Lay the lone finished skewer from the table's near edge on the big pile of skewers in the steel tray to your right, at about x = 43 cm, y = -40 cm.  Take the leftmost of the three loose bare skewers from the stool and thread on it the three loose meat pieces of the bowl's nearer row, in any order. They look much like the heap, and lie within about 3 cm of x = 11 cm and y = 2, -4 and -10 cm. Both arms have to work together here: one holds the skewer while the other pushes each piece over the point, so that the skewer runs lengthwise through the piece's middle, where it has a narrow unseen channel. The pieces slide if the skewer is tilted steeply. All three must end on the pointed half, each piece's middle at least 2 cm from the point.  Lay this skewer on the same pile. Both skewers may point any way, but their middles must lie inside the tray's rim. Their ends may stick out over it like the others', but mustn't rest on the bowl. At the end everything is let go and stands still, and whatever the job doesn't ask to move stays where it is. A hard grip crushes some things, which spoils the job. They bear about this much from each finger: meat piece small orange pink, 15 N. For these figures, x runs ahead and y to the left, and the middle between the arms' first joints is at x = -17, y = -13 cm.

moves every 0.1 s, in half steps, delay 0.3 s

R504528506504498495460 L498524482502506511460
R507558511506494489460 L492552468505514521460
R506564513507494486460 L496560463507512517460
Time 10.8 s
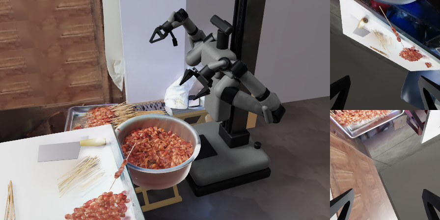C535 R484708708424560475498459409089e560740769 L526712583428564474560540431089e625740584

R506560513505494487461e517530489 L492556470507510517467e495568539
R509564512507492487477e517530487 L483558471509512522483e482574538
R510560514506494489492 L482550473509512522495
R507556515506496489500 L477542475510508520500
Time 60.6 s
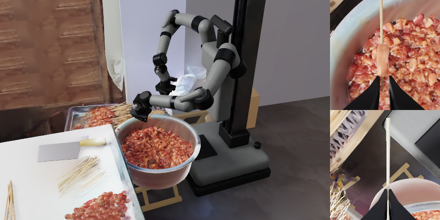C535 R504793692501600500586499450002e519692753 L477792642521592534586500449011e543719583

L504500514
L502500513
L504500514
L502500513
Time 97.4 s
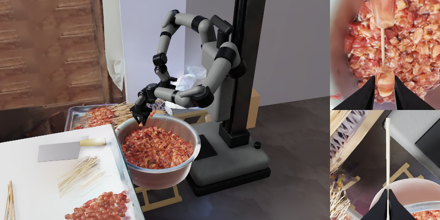C535 R504793692501600500586499450002e519692753 L472793636501600501586500449024e543716584

L507498515
L509498518
L509498518
L507500515
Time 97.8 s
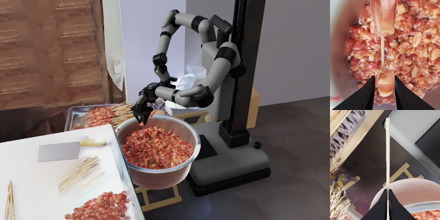C535 R504793692501600500586499450002e519692753 L473793637501600501587500450024e543716584

L509500516
L510500518
L510498518
L510500518
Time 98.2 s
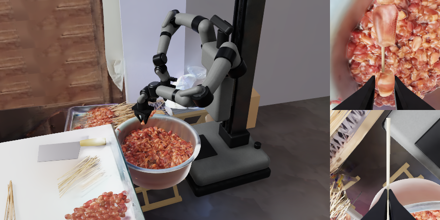C535 R504793692501600500586499450002e519692753 L475793639501600501587500451024e543717584

L510500518
L512500521e493492508
L512500521e493492508
L512500521
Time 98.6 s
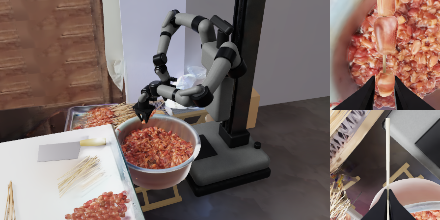C535 R504793692501600500586499450002e519692753 L476793641500600500587500451024e542716585

L512500519
L512498521
L512498521
L509500516
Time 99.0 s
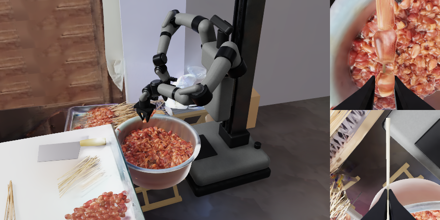C535 R504793692501600500586499450002e519692753 L477793644500600500587500451024e542716585

L507500511
L504500506
L504500506
L502500505
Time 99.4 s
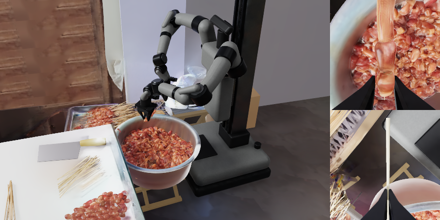C535 R504793692501600500586499450002e519692753 L478793646500600500587500450024e541716586

L502500505
L503500503
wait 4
L502500501500500500514
L500500500500500500514
L498500499500500500510
L499500497
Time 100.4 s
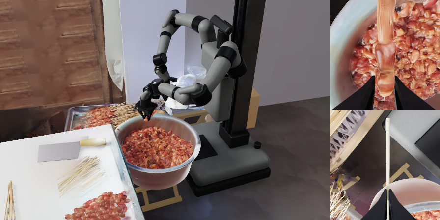C535 R504793692501600500586499450002e519692753 L478793647501600501586500450026e541716586

hold
L497500497
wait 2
L500480500
L501460498
L508438494
L514428484
